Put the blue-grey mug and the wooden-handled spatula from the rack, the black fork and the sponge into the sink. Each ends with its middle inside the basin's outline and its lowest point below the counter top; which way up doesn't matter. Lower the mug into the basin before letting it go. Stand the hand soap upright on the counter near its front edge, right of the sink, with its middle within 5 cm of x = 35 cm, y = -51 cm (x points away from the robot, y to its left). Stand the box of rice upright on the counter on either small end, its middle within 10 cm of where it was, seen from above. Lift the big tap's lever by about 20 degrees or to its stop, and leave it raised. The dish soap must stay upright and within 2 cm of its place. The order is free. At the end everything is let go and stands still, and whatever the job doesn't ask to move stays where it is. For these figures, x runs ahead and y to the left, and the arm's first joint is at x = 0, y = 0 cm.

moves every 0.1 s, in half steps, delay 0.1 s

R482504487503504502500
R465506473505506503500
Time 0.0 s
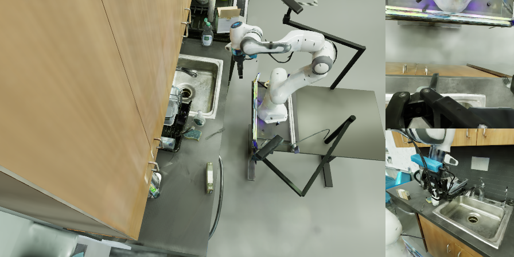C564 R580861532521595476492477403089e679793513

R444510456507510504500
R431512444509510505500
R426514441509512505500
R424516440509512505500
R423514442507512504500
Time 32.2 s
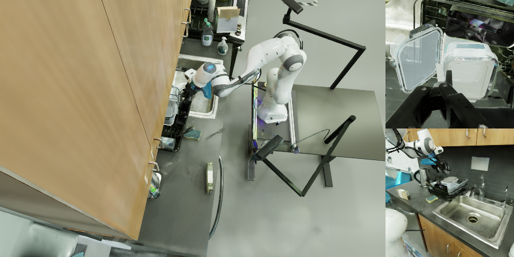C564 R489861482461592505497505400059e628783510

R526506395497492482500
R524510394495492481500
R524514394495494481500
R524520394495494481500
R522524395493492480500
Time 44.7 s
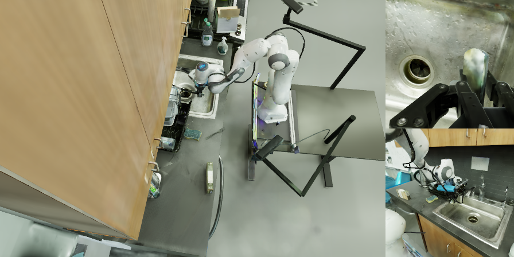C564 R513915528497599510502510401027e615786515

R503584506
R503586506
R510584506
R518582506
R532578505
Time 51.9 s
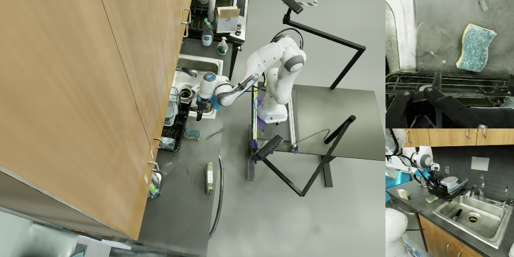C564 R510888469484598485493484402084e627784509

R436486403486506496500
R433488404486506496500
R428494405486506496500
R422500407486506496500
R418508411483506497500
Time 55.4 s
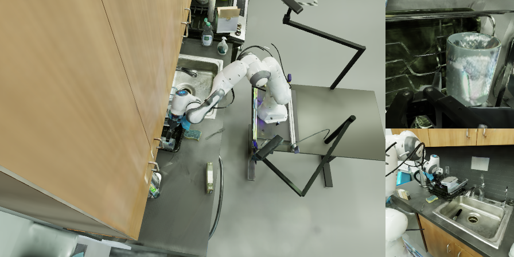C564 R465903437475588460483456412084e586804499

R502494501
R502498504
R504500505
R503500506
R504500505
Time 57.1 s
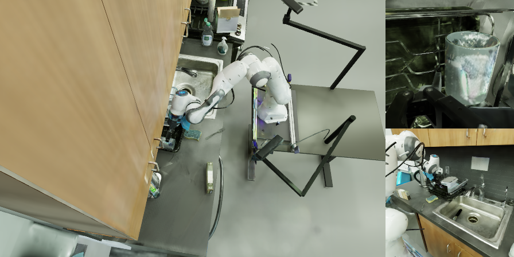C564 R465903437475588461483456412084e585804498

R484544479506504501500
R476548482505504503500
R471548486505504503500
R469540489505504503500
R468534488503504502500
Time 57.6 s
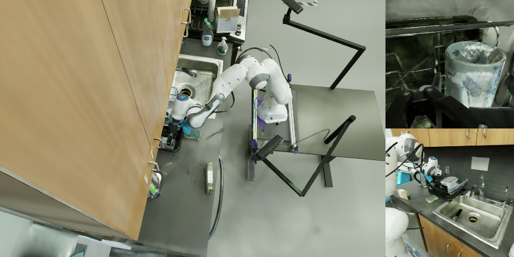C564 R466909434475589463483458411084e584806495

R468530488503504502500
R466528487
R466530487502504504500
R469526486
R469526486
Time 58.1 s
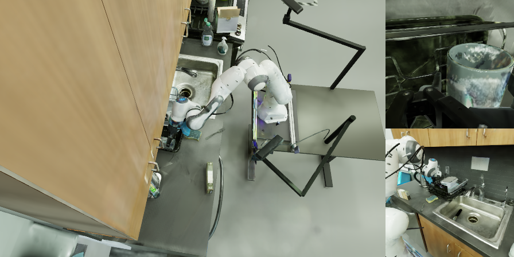C564 R465912433475590463483459411084e583808495

R469526486
R470522487
R471518490
R473516491
R473512491
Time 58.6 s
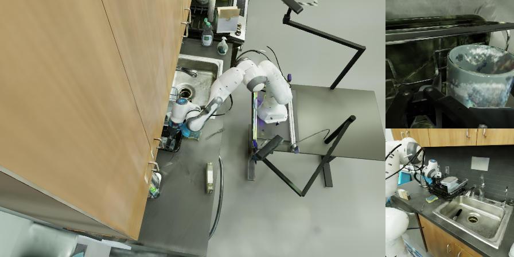C564 R465914432475590463483458411084e581810494

R474512492
R477512491
R483510493
R490506497
R497500498
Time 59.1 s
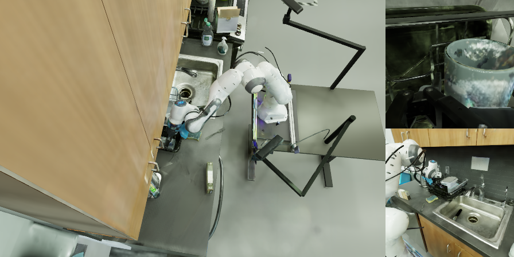C564 R462916431473590465482459411084e579812493

R501496498
R503494499
R503494499
R503494499
R503494499
R503494499
R503494499
R504494500
R504496500
R504496500
R504496500
R504496500
R504496500
R504496500
R504496500
R504496500
R505498499
R505498499499500497460
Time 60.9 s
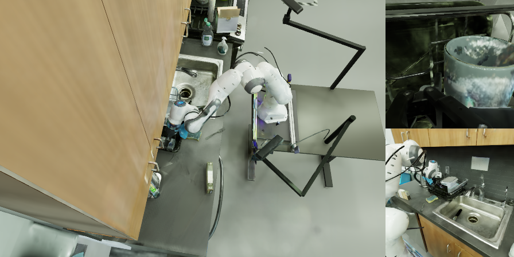C564 R461916431473590465482459411084e579812493

R504500498499500497460
R504502498501500498460
R504504500501500498460
R502504501501500498460
R502504501501500498460
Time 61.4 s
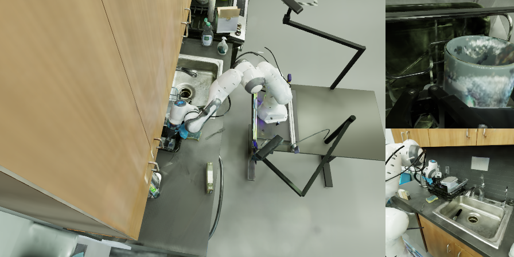C564 R461915431473589464482459411077e579812493

hold
hold
hold
hold
hold
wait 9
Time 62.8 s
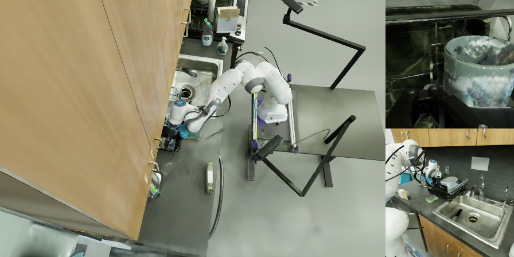C564 R462915431474590465481459411077e579812493

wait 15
R500480507
R502458513
R510418522
R519378527
R539354525
R558348524
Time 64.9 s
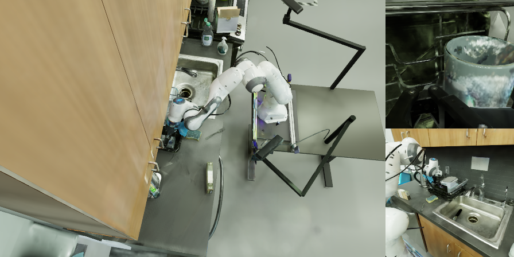C564 R461907434475590466481460410077e583808495

R589358526
R612370530
R627382544
R605412538
R609416547
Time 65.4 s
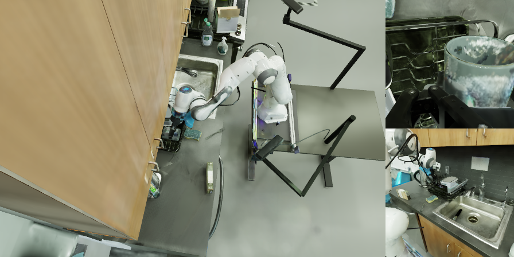C564 R474887438475590466481460410077e597796499

R601426554500500500490
R598428562
R593430563501500503490
R590434568501498503490
R587438573
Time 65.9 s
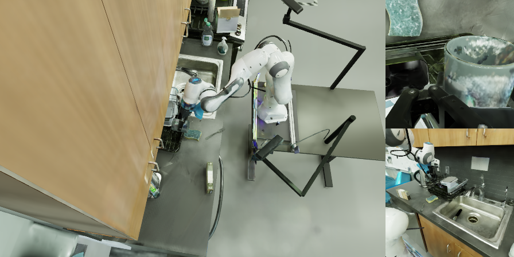C564 R487879448476592468479463410077e611788505

R581442575502496504490
R576446581502494504490
R573448582502494504490
R567452583503492506490
R564454585503492506490
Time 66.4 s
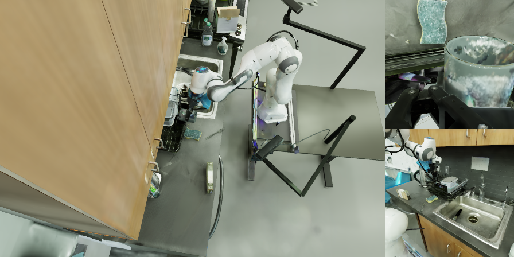C564 R497873463479593470477465409077e624784509

R561458586504492505490
R558460584504492505490
R555460585504492505490
R552462586505492507490
R550464585505492507490
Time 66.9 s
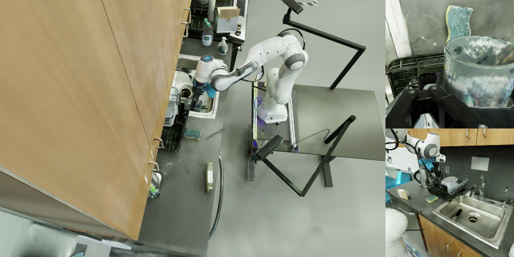C564 R504870478481594472477468408077e633783513

R549466586505492507490
R549468586506492506490
R546470584504492505490
R544472583504492505490
R541472584505492507490
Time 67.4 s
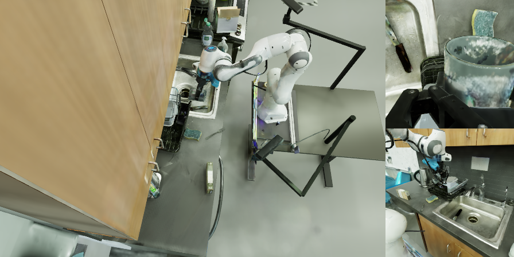C564 R511868498483596476477472407077e641783516

R540474583505492507490
R540476583505492507490
R540476583506492506490
R539478580506492506490
R536480581506490506490
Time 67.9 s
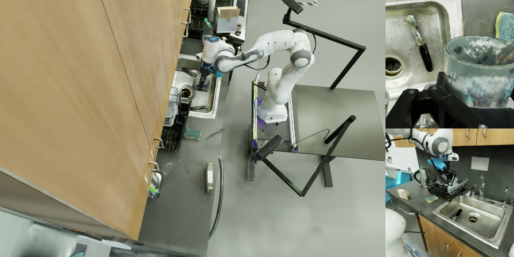C564 R516867514485597479477476406077e645783517

R534482582506490506490
R532484581506490506490
R532486581506490506490
R530488580506490506490
R528488579506490506490
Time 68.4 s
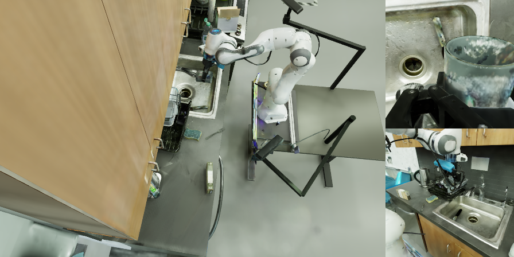C564 R522868531487598483477480405077e646783519

R526492580506490506490
R523496580506490506490
R519500578506490506490
R518508577507490504490
R515516578507490504490
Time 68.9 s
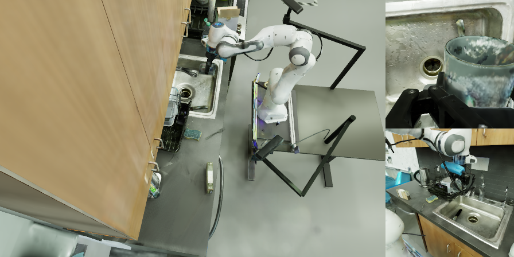C564 R527871550489598487478484404077e646783520

R510520578508490502490
R504528576507490504490
R500534576509490505490
R495538573510490506490
R492548569510490506490
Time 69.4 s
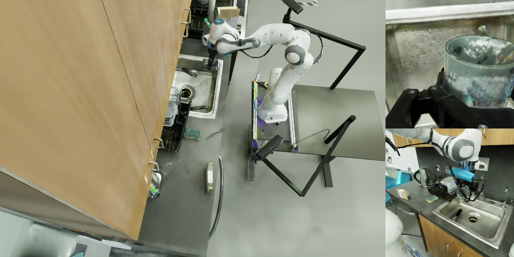C564 R532879565493599490478488403077e642783521

R489556563510490506490
R490560557510490506490
R488566549510490506490
R487572543509490505490
R485572538509492505490
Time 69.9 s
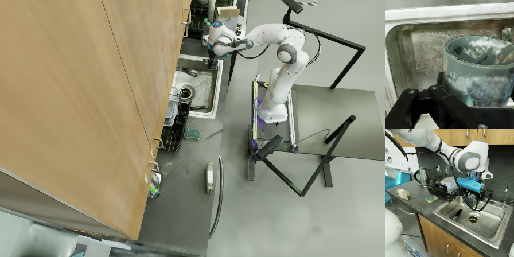C564 R533891575495600494479493402077e634783523

R483576529508492507490
R482578524508492507490
R480578518507492508490
R477580512505492507490
R474582508504492509490
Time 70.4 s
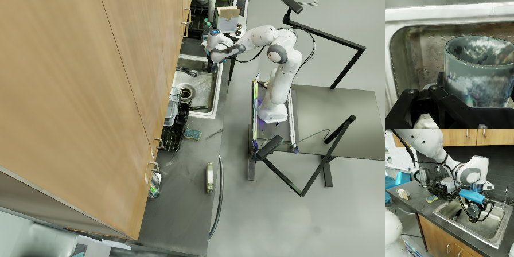C564 R533910580498600499481499402077e621786525

R472580505504494509490
R470582499504494509490
R469582494504494509490
R468582491504492509490
R468582491504492509490
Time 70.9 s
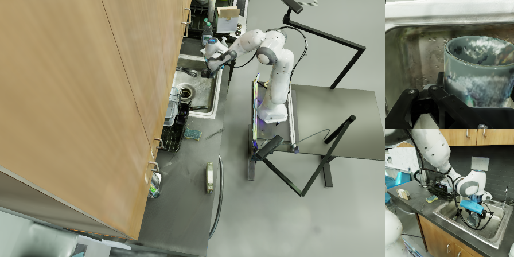C564 R532928581500600502481502402077e607790526

R469582494504494509490
R471580495504494509490
R473574498502494508490
R473552503502496508490
R473540507502496508490
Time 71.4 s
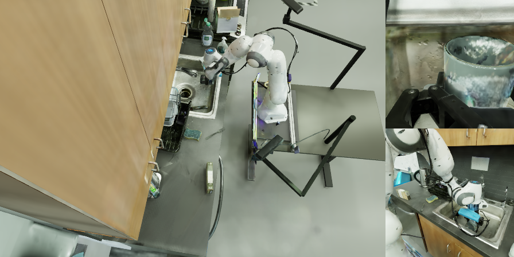C564 R531944579501600504483504402077e596796527

R470530508501496510490
R471524506501496510490
R471514506501496510490
R474510506501496510490
R472508505500496512490
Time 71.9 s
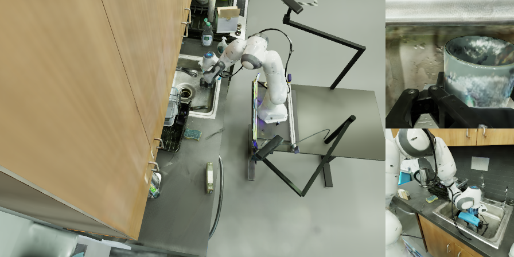C564 R530952580502600506483506402077e589801528

R475506504500496512490
R475506504500496512490
R476502505500496512490
R476502505498496511490
R476502505498496511490
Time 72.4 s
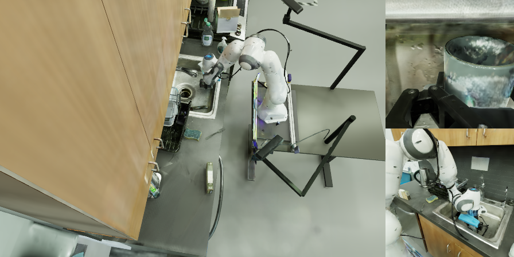C564 R530955580502600506483506402077e587803528

R476498505498496511490
R477498503498496511490
R478496501501496510490
R478496501501496510514
R478496501501496510513
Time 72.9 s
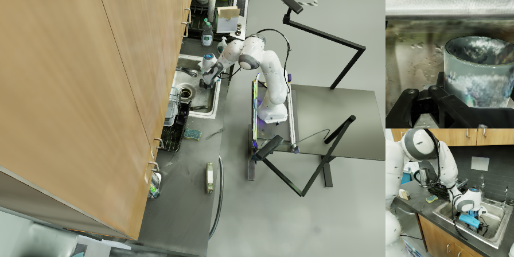C564 R529956580501600506483506402077e586803529

R481496501499496509513
R481496501499496509507
R486496501499498506500
R493496500
R497498501
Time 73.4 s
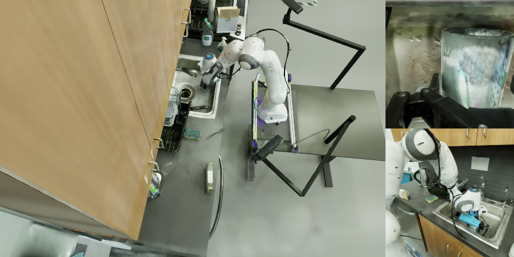C564 R527956580498600506484505401089e586804530

hold
hold
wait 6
R502474497
R503452495
R506418485500496500500
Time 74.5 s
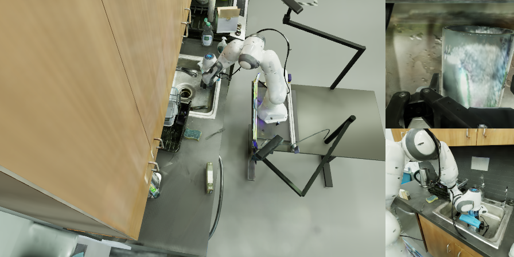C564 R526955581497600506484505401089e587803530

R513392473499494497500
R525388450499490497500
R536396430498490496500
R543414414498490496500
R547430407498488496500
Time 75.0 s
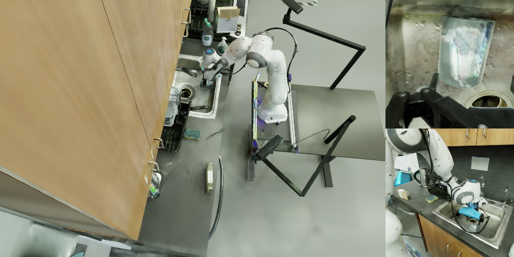C564 R525940577495600506491505401089e597795526

R546442404499488495500
R547448403499490495500
R544450403499490495500
R543452405498490496500
R542454404499490497460
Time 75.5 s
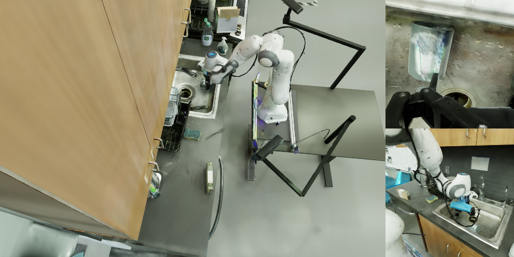C564 R528931560496600504500504400089e610788521

R540458403499490497460
R538460402499492497460
R537462401499492497460
R536464403500492496470
R533464403500492496480
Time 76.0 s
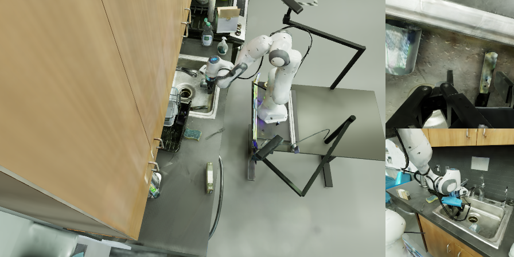C564 R531925543496600503508503400051e621785519

R532466405502492497491
R531468407502492497500
R533470408502492497500
R532470410502492497500
R532472410502492497500
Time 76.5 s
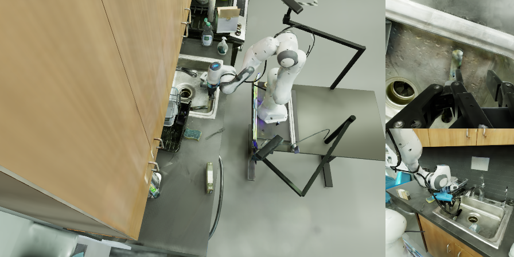C564 R533920525497600502516502401036e629783517

R529472410502492497500
R529474410502492497500
R529476410501492498500
R527476409501492498500
R528478408499494497500
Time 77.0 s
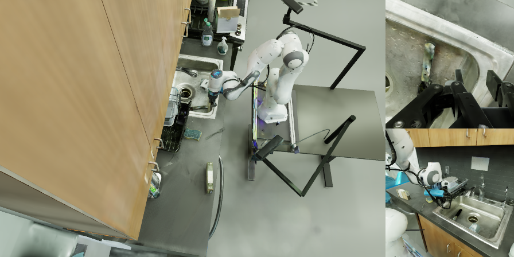C564 R535916508497600502524503403036e633783516

R529480406500494496500
R526480407500494496500
R522482406500492496500
R519482407500492496500
R516484408500492496500
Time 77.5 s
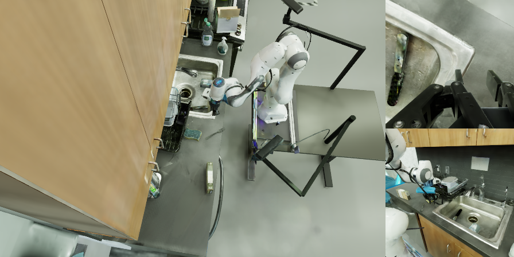C564 R538913488497600501533502406036e635783514

R515488407500492496500
R513496406500490496500
R511504405501490494500
R511518409501488494500
R507526416502488492500
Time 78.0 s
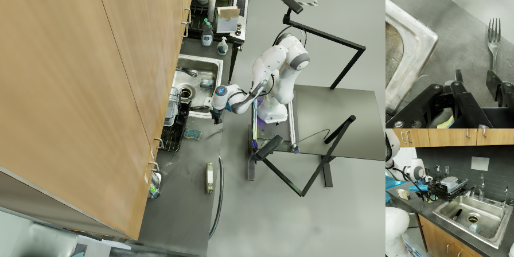C564 R540912471497600500543501410036e634783511

R504526438501492494500
R500532452501494494500
R497532461500494496500
R497534466499494497500
R498528471
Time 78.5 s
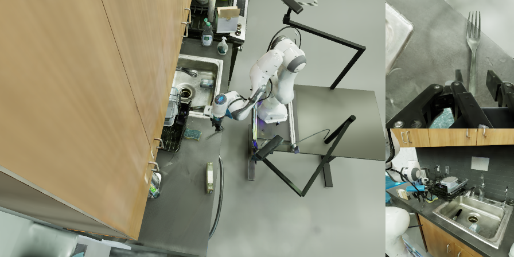C564 R541916462499600500549500413036e628784508

R499526478
R497524485501496498500
R498524487
R497524489
R498520492
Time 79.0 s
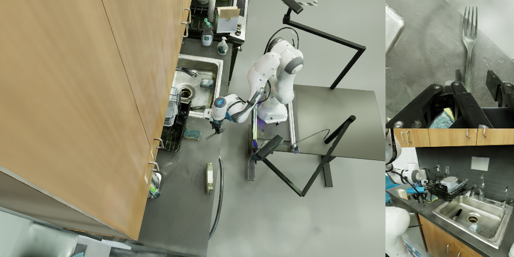C564 R541920460500600500550500413036e625784506

R498520492
R498520492
R498516492
R499512495
R499508495
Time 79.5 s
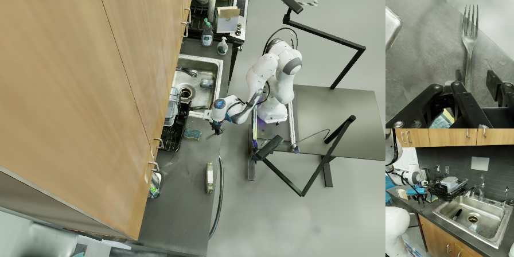C564 R540922460500600500550500414036e623785505

R499506495
R499506495
R499506495
R499504495
R497504498
hold
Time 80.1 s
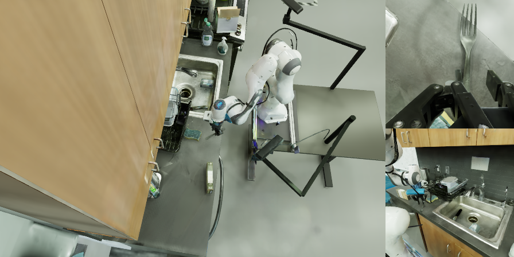C564 R541923459500600500551500414036e622785504

R498500503
R498500503
hold
hold
hold
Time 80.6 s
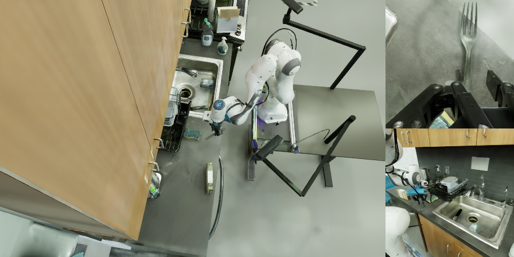C564 R540923459500600500551500414036e621785504

R501504503500498500500
R502510504
R502516504
R502520504500496500500
R504522505
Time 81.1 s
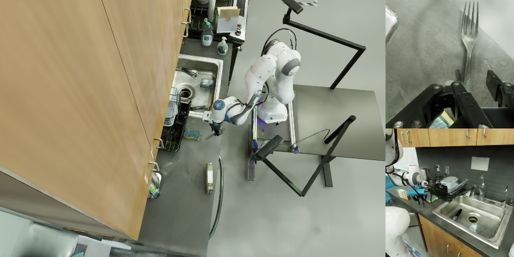C564 R540924459500600500551500414036e620785504

R504520505
R504520505
R506522506
R506520506
R506520506
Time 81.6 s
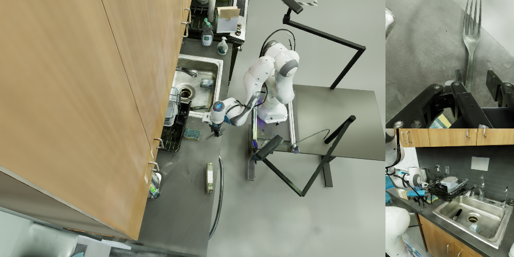C564 R540928459500600500551500414036e618786503

R506520506
R506520506
R508522507
R508522507
R508522507
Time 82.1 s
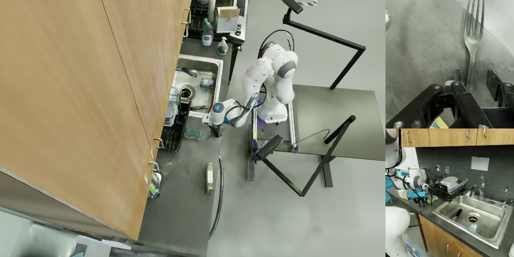C564 R540931459500600500552500414036e615787501

R508520507
R506518506
R506518506
R500500500
hold
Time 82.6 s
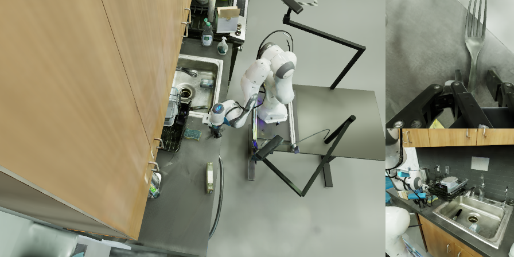C564 R540933459500600500552500415036e614788501

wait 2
R500500500500500500464
R500500500500500500464
R502500501500500500466
R503496502500500500477
R505496503501500498487
